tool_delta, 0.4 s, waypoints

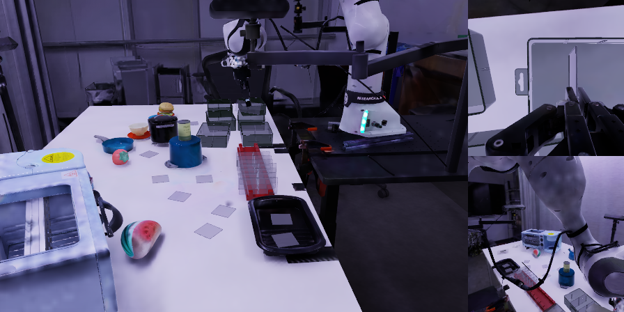R 61 441 1665, 21 98 -1, -3 0 -100, 7. Camera 534, 0 38 92, 100 0 0

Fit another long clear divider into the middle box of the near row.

R513498506500501500493
